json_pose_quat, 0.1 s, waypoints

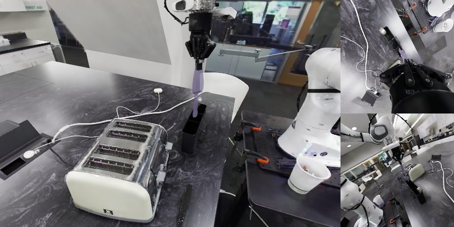R 454 48 359, -11 8 -99, -76 64 14, 3. Camera 395 639 550, 21 -80 -56, -96 -28 4
{"arm": {"position": [0.454, 0.048, 0.359], "rotation": [0.033, 0.420, -0.905, -0.062], "gripper": 0.003}}

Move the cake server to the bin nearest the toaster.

{"arm": {"position": [0.462, 0.065, 0.355], "rotation": [0.062, 0.529, -0.845, -0.056], "gripper": 0.000}}
